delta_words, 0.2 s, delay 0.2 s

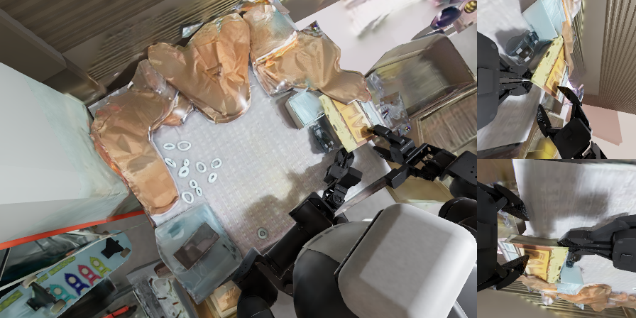R 481 987 182, -39 79 47, -50 -61 61, 90. L 399 992 141, 44 42 79, 88 -1 -47, 0. Camera 1021, -1 99 10, 100 1 0

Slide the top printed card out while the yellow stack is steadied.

R right 6 down 2 near 10 tipnear 1 close 2 L right 0 tipaway 0
